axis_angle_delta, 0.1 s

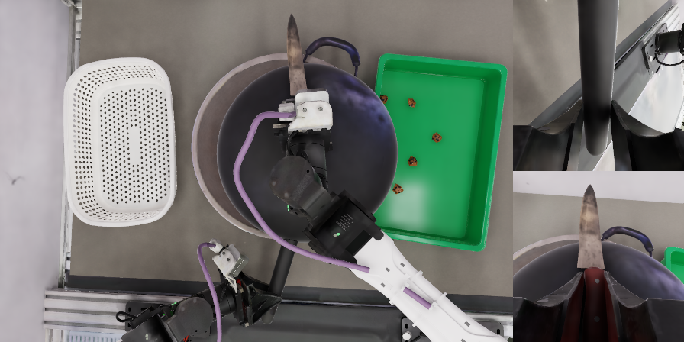R 443 7 222, 96 7 -28, 8 -100 1, 23. L 91 64 85, 30 -82 -48, -38 -56 73, 28. Camera 301 3 857, 4 12 -99, 2 -99 -12

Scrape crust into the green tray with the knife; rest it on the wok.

right position: -0.5 0.0 1.9; rotation: -0.55 -0.50 0.67 0.5; gripper: 1.3
left position: 0.0 0.0 0.0; gripper: 0.0
